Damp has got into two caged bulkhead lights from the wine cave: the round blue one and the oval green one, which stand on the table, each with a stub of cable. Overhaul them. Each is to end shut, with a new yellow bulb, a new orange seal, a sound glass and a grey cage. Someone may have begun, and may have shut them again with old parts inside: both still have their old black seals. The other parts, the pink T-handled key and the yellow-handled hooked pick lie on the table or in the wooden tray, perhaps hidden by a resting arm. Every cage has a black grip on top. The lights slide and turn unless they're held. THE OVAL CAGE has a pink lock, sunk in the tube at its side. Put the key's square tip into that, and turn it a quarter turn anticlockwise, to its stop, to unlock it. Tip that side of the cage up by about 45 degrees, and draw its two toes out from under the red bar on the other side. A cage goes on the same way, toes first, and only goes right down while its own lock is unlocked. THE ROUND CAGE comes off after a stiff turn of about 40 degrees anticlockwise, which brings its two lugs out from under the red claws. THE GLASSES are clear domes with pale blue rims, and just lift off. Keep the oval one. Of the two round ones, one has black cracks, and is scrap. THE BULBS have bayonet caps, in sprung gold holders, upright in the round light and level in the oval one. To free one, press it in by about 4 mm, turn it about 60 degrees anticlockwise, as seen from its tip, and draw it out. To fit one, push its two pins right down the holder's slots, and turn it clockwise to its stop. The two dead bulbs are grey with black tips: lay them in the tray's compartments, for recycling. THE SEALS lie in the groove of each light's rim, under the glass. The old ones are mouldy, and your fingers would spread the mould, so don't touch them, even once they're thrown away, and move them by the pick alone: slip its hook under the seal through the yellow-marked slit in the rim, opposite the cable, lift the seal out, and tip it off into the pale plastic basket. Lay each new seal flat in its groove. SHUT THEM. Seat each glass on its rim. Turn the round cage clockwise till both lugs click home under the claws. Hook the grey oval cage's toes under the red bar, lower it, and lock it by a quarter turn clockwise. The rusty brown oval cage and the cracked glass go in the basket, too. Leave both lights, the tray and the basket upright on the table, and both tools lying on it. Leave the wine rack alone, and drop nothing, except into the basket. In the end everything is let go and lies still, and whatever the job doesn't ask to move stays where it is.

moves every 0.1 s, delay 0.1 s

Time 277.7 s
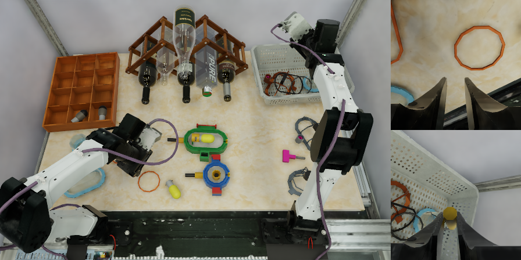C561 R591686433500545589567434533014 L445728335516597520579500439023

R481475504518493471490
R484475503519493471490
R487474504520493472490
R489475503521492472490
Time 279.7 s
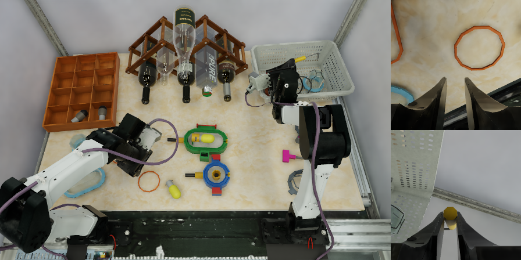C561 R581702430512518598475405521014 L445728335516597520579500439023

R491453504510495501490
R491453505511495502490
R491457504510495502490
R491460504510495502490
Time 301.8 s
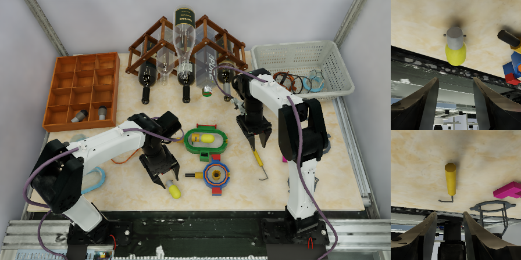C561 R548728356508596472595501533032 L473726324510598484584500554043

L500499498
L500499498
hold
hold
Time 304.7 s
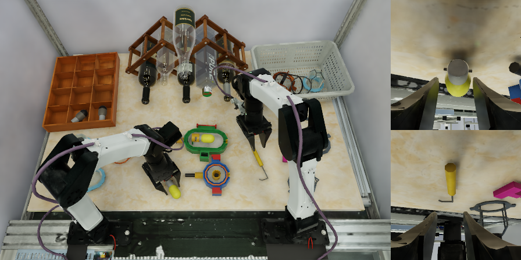C561 R548728356508596472595501533032 L474738323512598483583500556043

L500500499499500500460
L500500500499500500460
L500500500499501500469
L500500500500501500470
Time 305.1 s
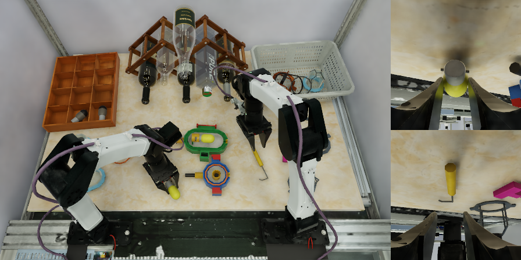C561 R548728356508596472595501533032 L474739323512598482583500556031

L500500500500500500469
L500492501
L500485500
L500473501
L501460502
L503464503
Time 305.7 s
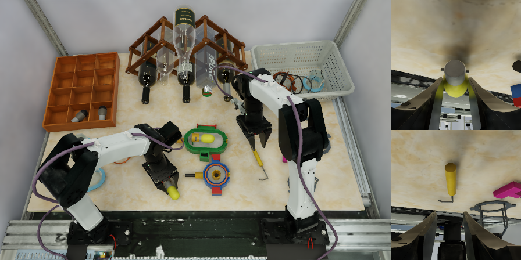C561 R548728356508596472595501533032 L473737322510598481583502556031

L501472502
L499483499
L499488498
L501489501
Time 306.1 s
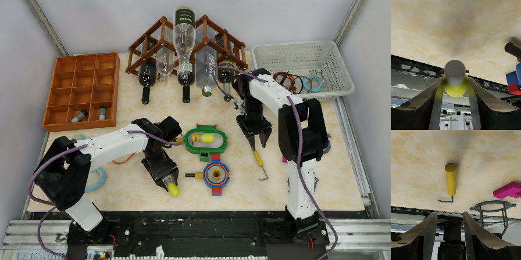C561 R548728356508596472595501533032 L474731323511598481583502556031

L501489502
L502489502502500498490
L503491503502500498490
L502495502
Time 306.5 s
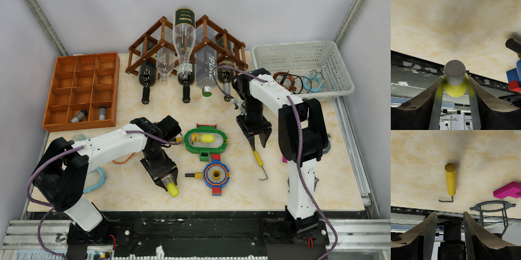C561 R548728356508596472595501533032 L473729323511598481583501556031

hold
hold
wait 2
R496481499506501503500 L506488509499498492490
R492463498512502507500 L512474517498496485490
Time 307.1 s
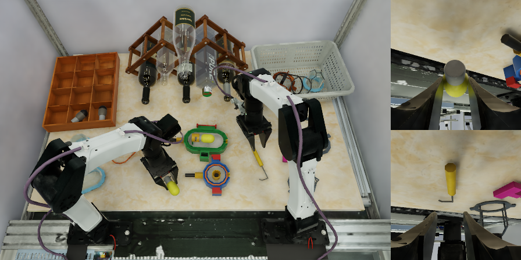C561 R548728356508596472595501533032 L474728323512598482583500556031

R488442498519504511500 L518460526497493478490
R484425497524505514500 L523452530498493474490
R482420495524506515500 L525449527497494472490
R481423493522506515500 L525449524496495471490
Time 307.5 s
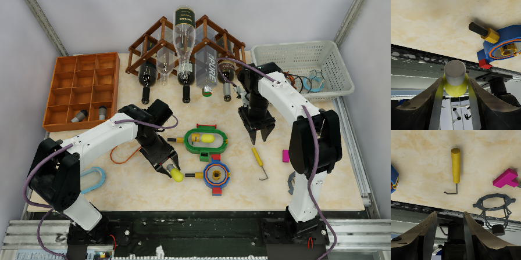C561 R545713356499600490595503530032 L478718332531593483576486563031

R480426494521506515500 L525448523496495470490
R481427495522506515500 L526448524496495470490
R480428494522506516505 L527448525496495469490
R480429495523506516505 L528448528496494469490
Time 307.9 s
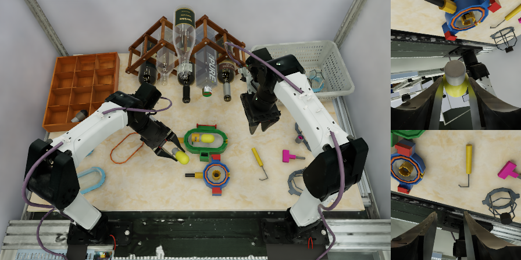C561 R541692355487598513596509526033 L484704340555582484565470569031

R479442495522507516510 L528451529495494470490
R478455496520507516507 L527454530495494471490
R480470499516507514505 L524463525496495476490
R478477503518507515506 L523462526496495476490
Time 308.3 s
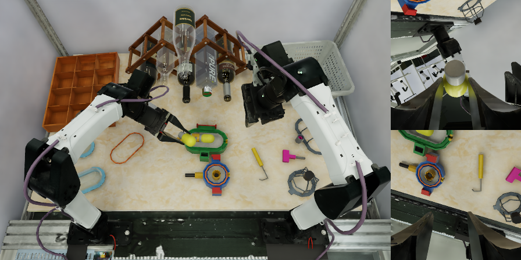C561 R536676352476591533596517523042 L490691348574565486551457575031

R476482506519508516505 L522459528497495475490
R478485508517507514500 L519465525498496478490
R476481510521509516505 L514475519499497484490
R475479513523511518505 L509485512500499489490
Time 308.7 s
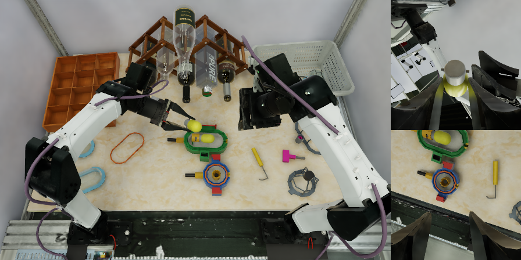C561 R531673348468584543594525521048 L494682353585551489538452579031

R472483511525513520509 L506491508500500493490
R470480511527514522506 L505495506500501494490
R469477514529515523512 L504496505500501495490
R469475516529516524508 L504497505501501495490
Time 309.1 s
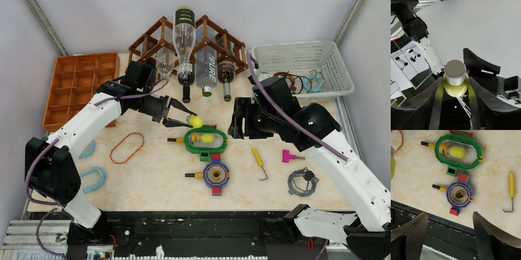C561 R525675345461572558592534519058 L495679355588547490535451580031

R468475518529518524510 L503498505501501496490
R468474517528519525505 L502500504
R467476515528521523510 L501501502
R469476514526522521507
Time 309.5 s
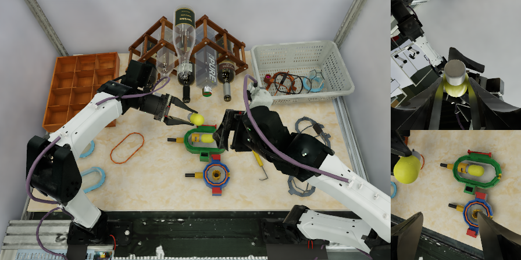C561 R515676343458553574588543520069 L496679356589544490534449579031

R475475514523522519505
R481476515519521515500
R486480515515520512500
R489485512512517509500
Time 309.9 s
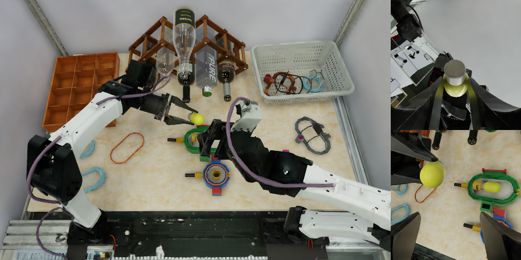C561 R506675343462535586586547518074 L496679356589543490534449579031

R491490508509514508500
R494491507508512507500
R494492506507511506500
R494494504506510505500
